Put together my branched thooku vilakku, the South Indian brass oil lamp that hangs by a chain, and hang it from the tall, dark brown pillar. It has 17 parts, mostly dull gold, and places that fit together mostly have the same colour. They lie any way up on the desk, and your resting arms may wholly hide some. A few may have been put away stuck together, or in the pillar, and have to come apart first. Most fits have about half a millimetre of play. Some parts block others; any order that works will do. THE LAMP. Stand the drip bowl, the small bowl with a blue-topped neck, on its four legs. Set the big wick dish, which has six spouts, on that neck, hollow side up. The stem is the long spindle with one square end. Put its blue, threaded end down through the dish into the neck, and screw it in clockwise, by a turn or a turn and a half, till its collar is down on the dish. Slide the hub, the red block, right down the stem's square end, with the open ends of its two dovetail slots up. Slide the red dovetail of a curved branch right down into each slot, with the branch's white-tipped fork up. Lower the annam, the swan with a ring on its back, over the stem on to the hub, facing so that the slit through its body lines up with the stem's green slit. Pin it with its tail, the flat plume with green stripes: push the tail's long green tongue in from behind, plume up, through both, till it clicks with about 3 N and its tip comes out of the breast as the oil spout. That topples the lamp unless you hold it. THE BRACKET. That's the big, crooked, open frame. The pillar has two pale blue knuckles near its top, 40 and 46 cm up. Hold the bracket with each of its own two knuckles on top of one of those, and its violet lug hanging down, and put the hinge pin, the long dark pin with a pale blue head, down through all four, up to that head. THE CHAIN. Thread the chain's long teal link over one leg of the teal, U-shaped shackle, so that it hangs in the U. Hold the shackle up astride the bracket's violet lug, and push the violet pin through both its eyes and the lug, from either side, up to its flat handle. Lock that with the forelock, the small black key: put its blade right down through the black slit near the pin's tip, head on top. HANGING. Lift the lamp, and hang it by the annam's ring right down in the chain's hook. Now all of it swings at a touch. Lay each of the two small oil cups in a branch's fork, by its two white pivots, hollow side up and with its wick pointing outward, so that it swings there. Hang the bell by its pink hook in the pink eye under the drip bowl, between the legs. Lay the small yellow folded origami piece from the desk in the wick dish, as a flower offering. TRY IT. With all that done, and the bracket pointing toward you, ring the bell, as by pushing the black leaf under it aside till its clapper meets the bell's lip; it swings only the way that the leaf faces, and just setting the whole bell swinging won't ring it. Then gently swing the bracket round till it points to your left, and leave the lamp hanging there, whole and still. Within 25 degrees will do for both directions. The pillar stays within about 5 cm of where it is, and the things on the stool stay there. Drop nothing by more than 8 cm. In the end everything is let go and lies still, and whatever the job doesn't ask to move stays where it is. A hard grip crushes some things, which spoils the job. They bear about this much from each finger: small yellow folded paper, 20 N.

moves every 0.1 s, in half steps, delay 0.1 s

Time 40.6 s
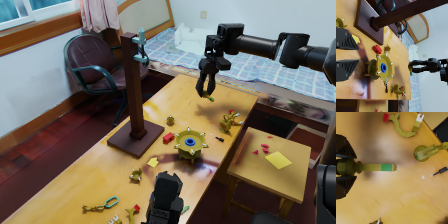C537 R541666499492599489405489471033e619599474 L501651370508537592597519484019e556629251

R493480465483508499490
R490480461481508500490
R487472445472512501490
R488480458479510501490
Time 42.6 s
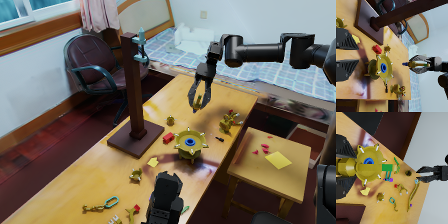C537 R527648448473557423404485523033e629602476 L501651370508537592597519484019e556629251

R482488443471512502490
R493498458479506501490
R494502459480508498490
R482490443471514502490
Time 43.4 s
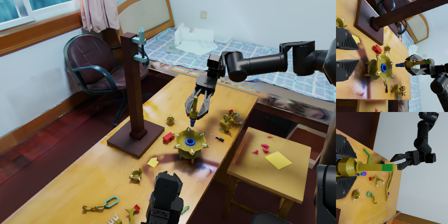C537 R522645430460530413408494540034e633609475 L501651370508537592597519484019e556629251

R494498471488504500490
R495502477489502502490
R493506481489504502490
R496512482490504499490
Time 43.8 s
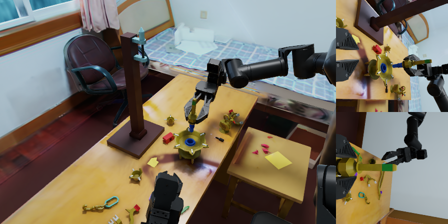C537 R521646426458524412409496542034e633611474 L501651370508537592597519484019e556629251

R497508483493504500490
R497506483493502500490
R498504485493502500490
R496506486493502500490
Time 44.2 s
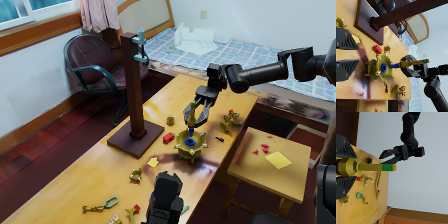C537 R520647423456519412411499545034e633614473 L501651370508537592597519484019e556629251

R499506487494502501490
R498504492
hold
hold
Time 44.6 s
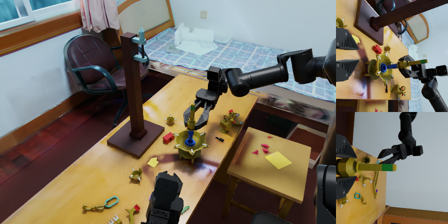C537 R520648422455517412411500545034e633615472 L501651370508537592597519484019e556629251

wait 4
R501508497
R501518497
R501526497
R502528499
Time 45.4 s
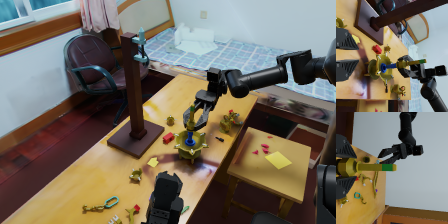C537 R519650422455517412411499546034e633616471 L501651370508537592597519484019e556629251

R502528499
R502532499
R503522498
R503518498
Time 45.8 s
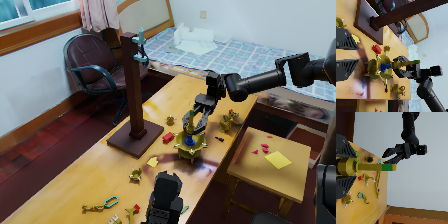C537 R519655422455517412411500546034e631619470 L501651370508537592597519484019e556629251

R502518499
R502522499
R502514499
R502512499
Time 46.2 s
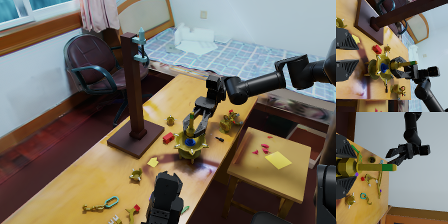C537 R519658422455516412411499546034e630620469 L501651370508537592597519484019e556629251

R502514499
R502520499
R502520499
R502512499
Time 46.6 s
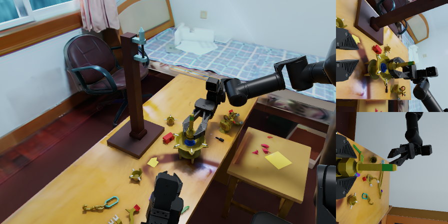C537 R519660422455517412411500546034e630621468 L501651370508537592597519484019e556629251

R502504499
hold
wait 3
R502502499502500499514
R500502500502500499514
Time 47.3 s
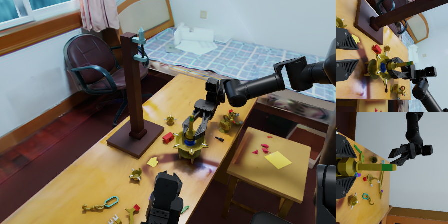C537 R519661421455517412411500546038e630621468 L501651370508537592597519484019e556629251

R501502502502500499512
R501500502500500500506
hold
hold
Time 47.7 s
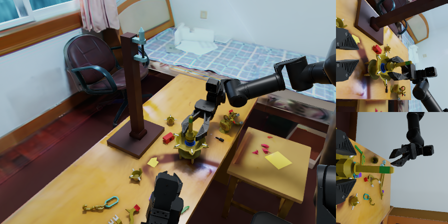C537 R519661421455517412411500545047e630621468 L501651370508537592597519484019e556629251

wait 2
R508498516
R516494530
R509496527
R507494524
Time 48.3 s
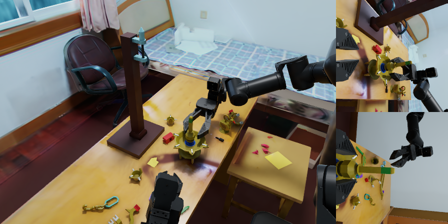C537 R522660425455517412411500545047e631620469 L501651370508537592597519484019e556629251

R511494522
R510494524
R507496519
R506496517
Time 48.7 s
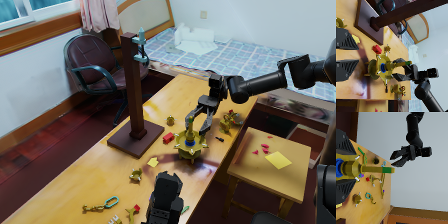C537 R524659429456517412411500545047e632619469 L501651370508537592597519484019e556629251

R505496516
R505496516
R507496515
R505496511
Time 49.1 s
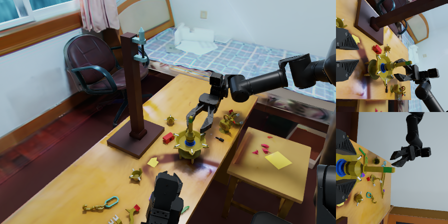C537 R525659432455517412411500545047e633619470 L501651370508537592597519484019e556629251

R501498506
hold
hold
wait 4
R498470497510500494500 L499506498499502498524
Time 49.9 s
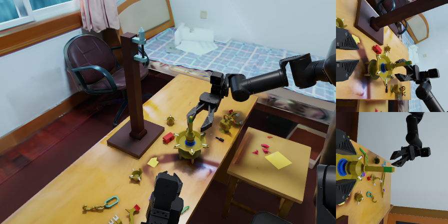C537 R525659432455517412411500545047e634617471 L501651370508537592597519484019e555629251

R495442491520500487500 L499512498499504498524
R493430493522500494500 L499512498499504498518
R495434489521500492494 L501514497501504497530
R496436486523500488494 L500516496500504496525
